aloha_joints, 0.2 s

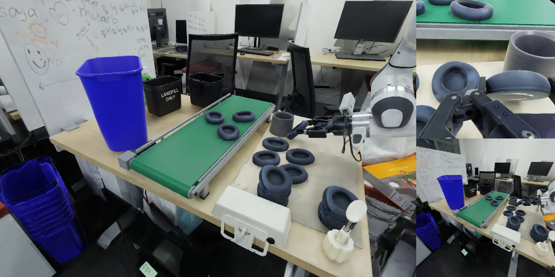R joints -16 39 -19 -124 120 110 20, 598 -213 73, 87 36 -34, 39 -92 5, 73. Camera 180 481 465, 72 -45 -53, -53 -85 0
[-0.287, 0.683, -0.333, -2.160, 2.088, 1.926, 0.357, 0.82]

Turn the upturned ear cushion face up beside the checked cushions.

[-0.301, 0.700, -0.322, -2.160, 2.089, 1.892, 0.379, 0.63]
